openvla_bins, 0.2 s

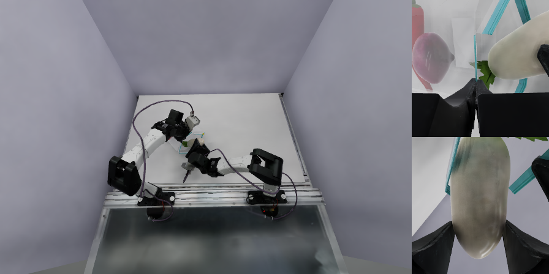R -39 37 925, -33 -49 81, -68 -47 -56, 54. L -122 1 933, 37 5 93, 66 70 -29, 1. Camera 951, -2 -50 -87

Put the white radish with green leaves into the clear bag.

119 129 141 120 115 132 108 128 128 128 128 129 128 0
